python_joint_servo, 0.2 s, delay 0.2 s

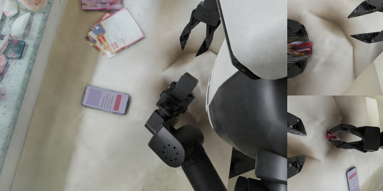R joints 63 -30 -17 -133 10 -1 58, 118 -186 69, 18 69 -71, 97 -26 -1, 45. L joints 12 25 -44 -122 -43 21 -77, 113 -58 23, -30 -58 -76, -89 45 0, 34. Camera 216 171 919, 4 -20 -98, -98 -19 0
right.servo_j([1.106, -0.530, -0.301, -2.314, 0.167, -0.023, 1.009])
right.gripper.move(0.045)
left.servo_j([0.202, 0.442, -0.765, -2.128, -0.745, 0.359, -1.344])
left.gripper.move(0.034)

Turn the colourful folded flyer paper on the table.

right.gripper.move(0.046)
left.servo_j([-0.031, 0.421, -0.840, -1.950, -0.650, 0.134, -1.503])
left.gripper.move(0.029)
